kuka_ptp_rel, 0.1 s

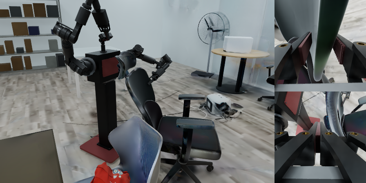R joints 62 34 11 -51 140 130 -30, 259 -283 1239, -9 49 -86, 98 17 0, 0. L joints 46 47 -60 -97 -120 56 78, 383 92 804, -17 -89 -41, -88 32 -34, 37. Camera 1330 -1475 1393, -53 78 -34, 83 56 0

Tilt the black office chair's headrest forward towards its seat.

L: PTP_REL {A1 -0.42, A2 -0.17, A3 1.13, A4 -1.31, A5 1.24, A6 -1.92, A7 -1.90}
L: GRIP(25.8)
